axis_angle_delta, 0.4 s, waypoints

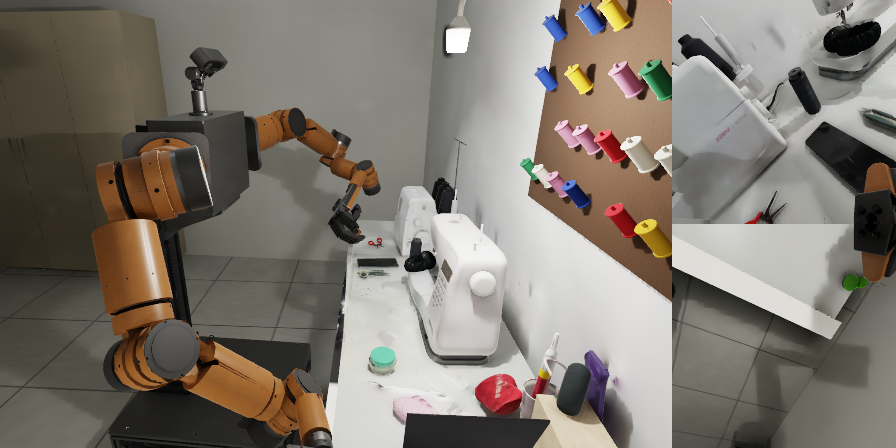R 430 -876 47, -7 -22 -97, 26 94 -24, 71, tips -95 -70 152, -117 -142 154, -94 -162 152, -38 -90 42, -19 -109 34. L 392 262 125, 67 3 -74, 5 -100 0, 44, tips -97 76 147, -100 121 152, -75 138 149, -37 91 42, -19 109 34. Camera 456 -1215 715, -10 93 -34, 99 10 0

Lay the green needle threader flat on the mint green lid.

right position: 0.2 -0.3 -0.8; rotation: 0.90 -0.12 0.43 16.7; gripper: 6.4; thumb: 0.0 -0.1 -0.1; index: 0.5 0.5 0.0; middle: 0.5 0.7 0.0; ring: 0.0 0.0 0.0; little: 0.0 0.0 0.0
left position: 0.0 0.0 0.0; gripper: 4.3; thumb: 0.0 0.1 -0.1; index: 0.0 0.1 0.0; middle: 0.0 0.1 0.0; ring: 0.0 0.0 0.1; little: 0.0 0.0 0.0
